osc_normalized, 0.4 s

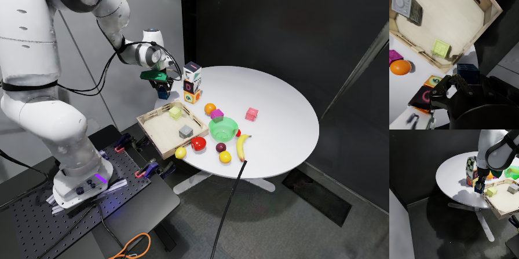R 512 209 115, 1 -1 -100, -52 85 -1, 46. Camera 55 -542 758, 46 48 -75, 73 -69 0

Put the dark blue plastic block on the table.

[0.121, 0.108, -0.174, 0.009, -0.013, -0.075, 0.88]
